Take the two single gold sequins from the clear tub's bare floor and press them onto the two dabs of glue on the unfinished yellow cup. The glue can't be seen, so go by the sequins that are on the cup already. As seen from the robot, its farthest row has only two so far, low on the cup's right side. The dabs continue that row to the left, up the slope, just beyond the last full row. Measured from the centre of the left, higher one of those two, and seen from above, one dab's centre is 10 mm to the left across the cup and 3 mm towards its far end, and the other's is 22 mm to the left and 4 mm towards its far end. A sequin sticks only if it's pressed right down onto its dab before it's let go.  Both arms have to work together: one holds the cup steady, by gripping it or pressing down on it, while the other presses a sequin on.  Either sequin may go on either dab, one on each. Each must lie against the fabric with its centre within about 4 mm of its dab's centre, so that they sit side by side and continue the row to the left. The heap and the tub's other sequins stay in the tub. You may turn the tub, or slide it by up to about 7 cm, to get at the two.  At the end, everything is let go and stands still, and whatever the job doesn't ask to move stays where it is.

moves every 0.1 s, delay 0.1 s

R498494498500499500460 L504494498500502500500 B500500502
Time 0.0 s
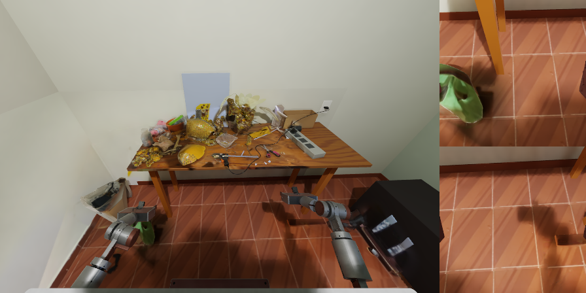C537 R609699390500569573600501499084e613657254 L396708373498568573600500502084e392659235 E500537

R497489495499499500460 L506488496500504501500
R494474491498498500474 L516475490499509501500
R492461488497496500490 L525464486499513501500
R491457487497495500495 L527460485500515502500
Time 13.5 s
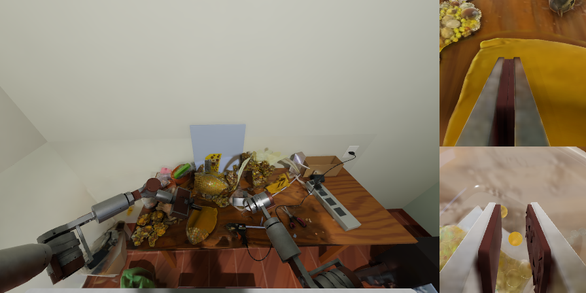C537 R538717391504578562600500494013e573654270 L474706368582557502503500400000e370634301 E500537

Re504499504
Re504499504
hold
hold
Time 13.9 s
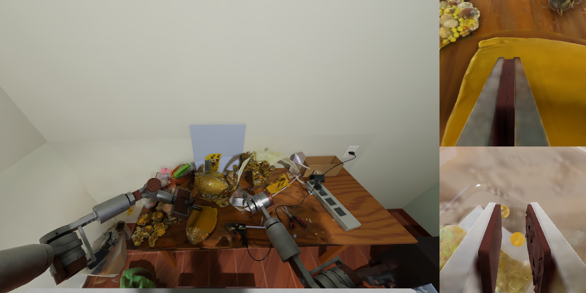C537 R538718391504578563600500495013e574654271 L474707368582557502502500400000e372635301 E500537

hold
R501501499 L500502500
R503501499 L500505500
R503502500 L500505500
R501503500 L500505500
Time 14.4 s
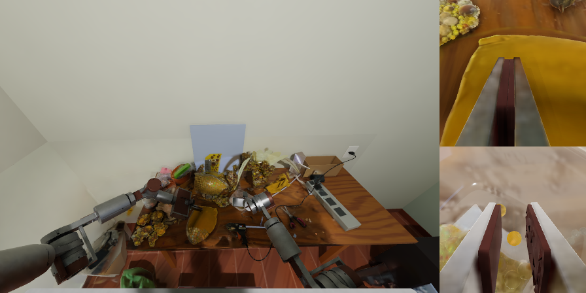C537 R539718391504578563600500494013e575654271 L474708368582557502502500400000e373635301 E500537

R500503500 L500503500
R500502500e508500506 L500501499
Re508500506
hold
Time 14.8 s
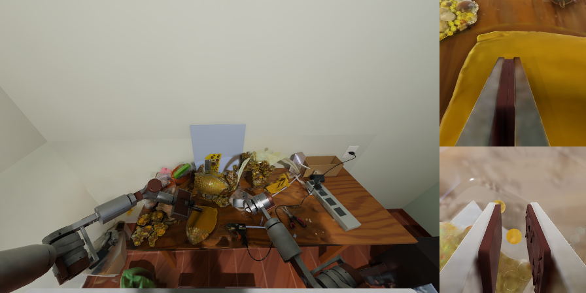C537 R539719391503578563600500494013e576654272 L474709368582557502502500400000e374636301 E500537

hold
hold
R500500500 L500501501
R501501500 L500502500
R500502500 L500501500
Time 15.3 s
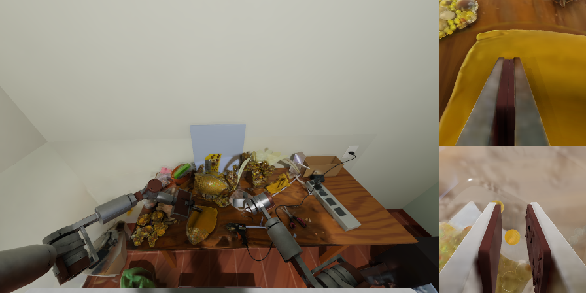C537 R539719391503578563600500494013e577654272 L474710368582557502502500400000e374636301 E500537

R500503500 L500501500
R500503500
R500502499
R501502499e505499504
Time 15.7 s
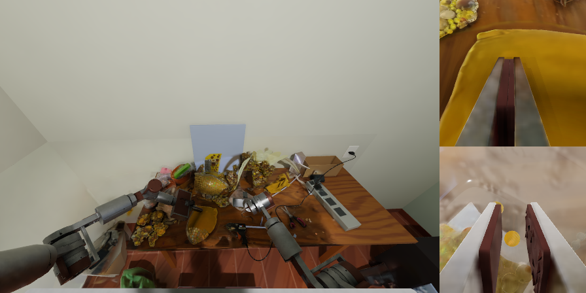C537 R539720392503577563600500494013e577654272 L474710368582557502502500400000e374636301 E500537

Re505499505
hold
hold
hold
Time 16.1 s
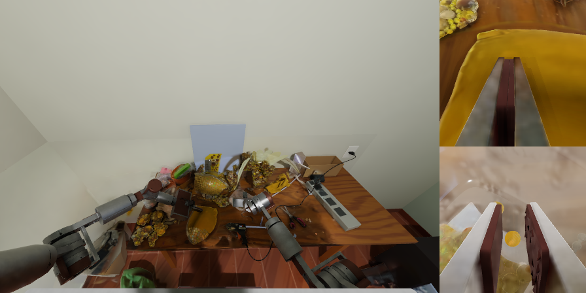C537 R538720392503577563600501494013e578654273 L474710368582557502502500400000e374636301 E500537

R500499499499501500500
R500498499
R500497499500505499500
R501497499500510499500
R500498499500511499500
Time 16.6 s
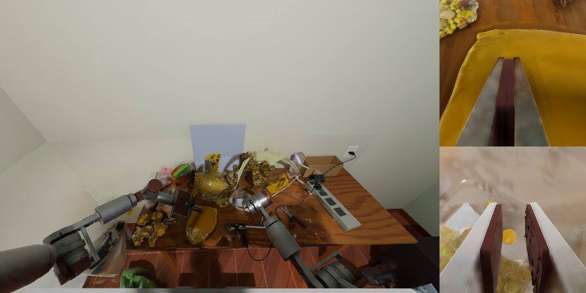C537 R539719391506578563600500490013e577654273 L474710368582557502502500400000e374636301 E500537

R499498500501511500500e491494508
R499499500501507500500e497495508
R500499501500504499500
hold
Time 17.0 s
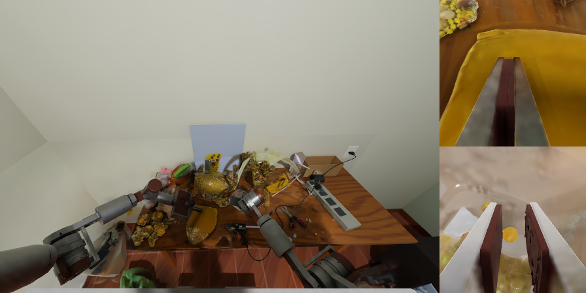C537 R539719391515578561597500476013e572652276 L474710368582557502502500400000e374636301 E500537

hold
hold
hold
L500501500
R500500501 L500502500
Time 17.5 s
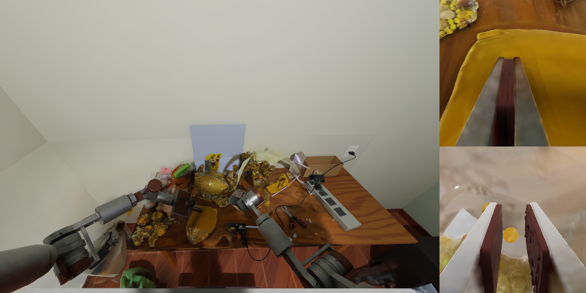C537 R539719391517578561597499474013e571651277 L474710368582557502502500400000e374636301 E500537

hold
hold
Re506500503
Re506500503
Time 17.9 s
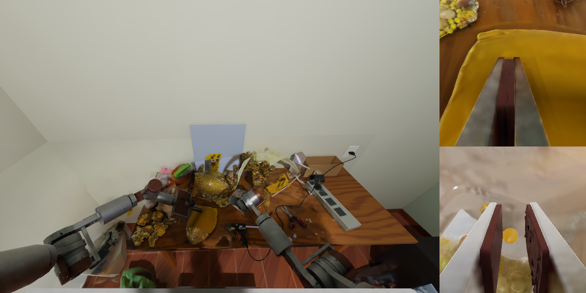C537 R539719391517578561596499474013e572651277 L474710368582557502502500400000e374636301 E500537

hold
hold
hold
hold
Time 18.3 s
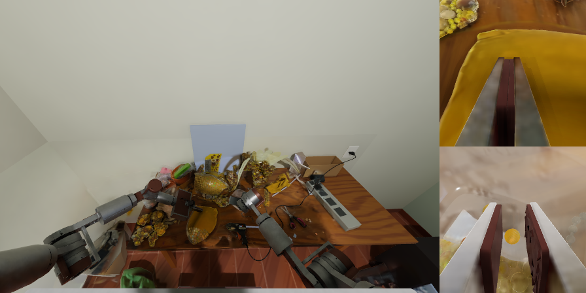C537 R539719391517578561597499474013e572651278 L474710368582557502502500400000e374636301 E500537

R500500501
R501500501 L500501500
R501501501
R500502500
R500501500
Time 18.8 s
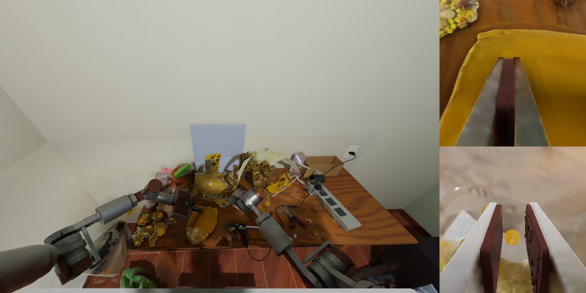C537 R539720391517578561596499474013e573651278 L474710368583556502502500400000e375636301 E500537

R500501501e507500504
Re507500504
hold
hold
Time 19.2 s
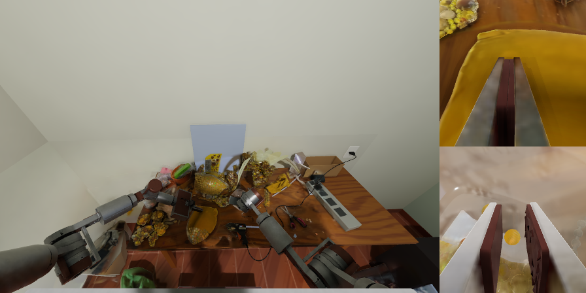C537 R539720392517577561597500474013e574651279 L474710368583556502502500400000e375636301 E500537

hold
hold
R500501500
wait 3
Re505500502
Re505500502
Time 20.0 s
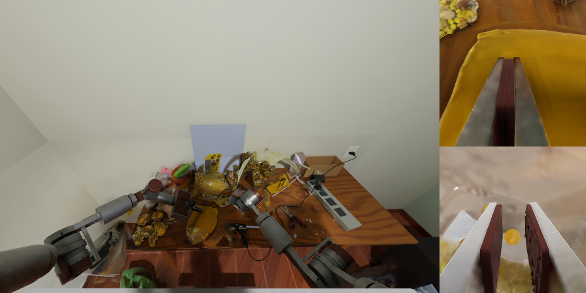C537 R539720392517577561597500474013e574651280 L474710368583556502502500400000e375636301 E500537

hold
hold
hold
R500500499500500500494
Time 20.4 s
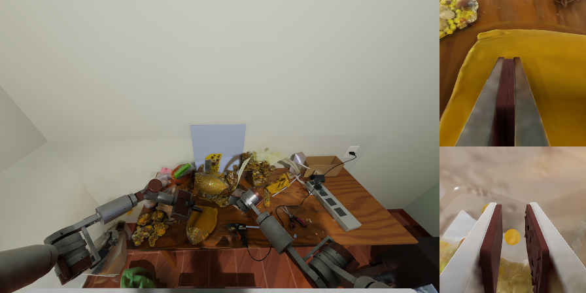C537 R539720392517577561597500474013e575651280 L474710368583556502502500400000e375636301 E500537

R500500499500500500494
hold
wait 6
R501496500
R500491500
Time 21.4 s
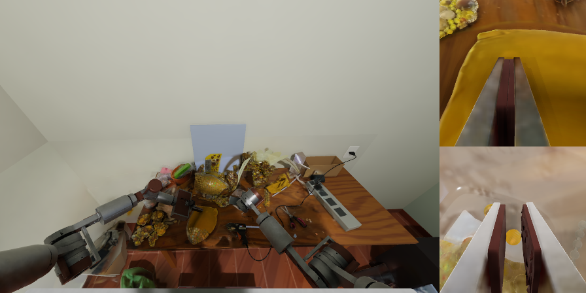C537 R539720392517577561597500474008e576651280 L474710368583556502502500400000e375636301 E500537

R497481499501490500500
R494472498502481501500
R483474489506484503500
R468476481511489504500
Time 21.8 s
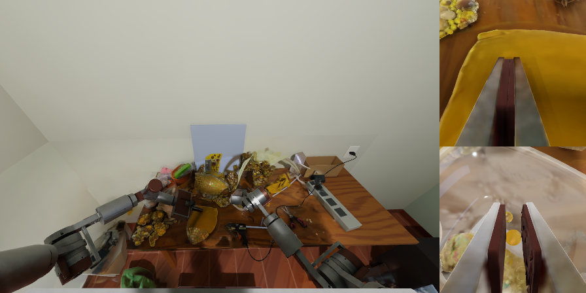C537 R536711391506576565600501490008e582654276 L475710368583556502502500400000e375636301 E500537

R461482474509488505500
R461486471507486505500e514510476
R463491468505485505500
R463495464503483505500
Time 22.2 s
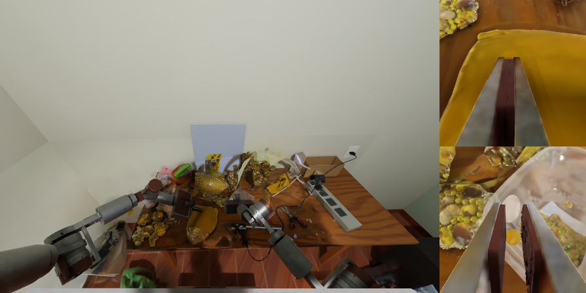C537 R520704380487567573599508510008e587659266 L475710368583556502502500400000e375636301 E500537

R463496464502483506500
R463497465502484506500
R463497464502484505500
R463496464503484505500
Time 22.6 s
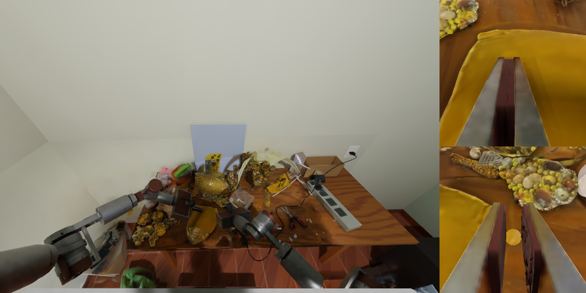C537 R504702365464562569592515535008e595661260 L475710368583556502502500400000e375636301 E500537

R463495464503484506500
R463496464502484506500
R463497465502483507500
R464497466503483507500
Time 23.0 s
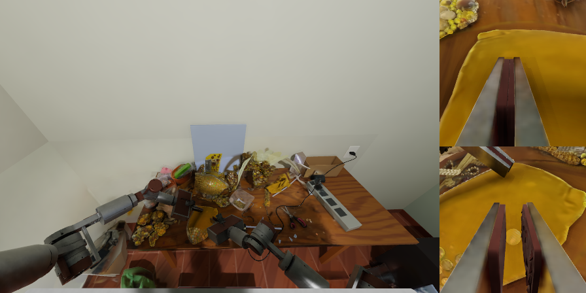C537 R488701349443556560579521557008e601662259 L475710368583556502502500400000e375636301 E500537

R477505481501490504500e500499503
R487511496500497501500e490501496
R492509501
R495505501
